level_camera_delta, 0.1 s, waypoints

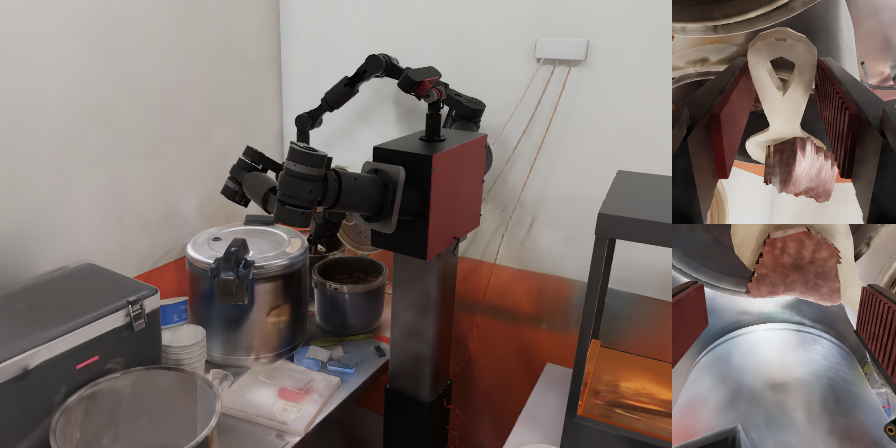R -116 739 2045, 0 100 -9, 87 -4 -50, 74. L -58 809 1958, -15 78 60, -93 9 -35, 33. Camera 1045, 0 34 94, 100 0 0

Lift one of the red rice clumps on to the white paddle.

R500501500500501500501 L515499481500500499467
